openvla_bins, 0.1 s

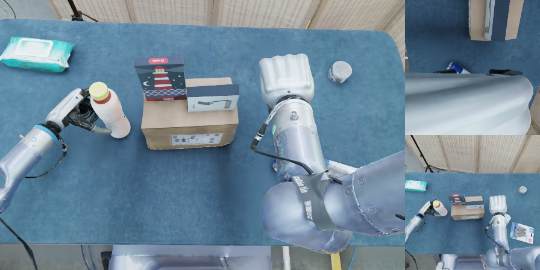R 132 -72 559, -9 31 95, -9 -95 30, 53, tips -11 95 114, -24 141 132, -26 82 77, -42 82 68, -57 81 56. L -237 -54 728, 96 11 28, -1 -92 38, 86, tips 9 78 129, 23 153 139, 34 77 102, 40 80 69, 56 80 59. Camera 758, 4 -38 -92

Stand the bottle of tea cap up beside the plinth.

129 129 129 128 128 127 152 128 128 128 128 128 128 128 128 128 128 128 128 128 128 128 127 128 128 128 128 128 222 128 128 128 128 128 128 128 128 128 128 128 128 128 128 128
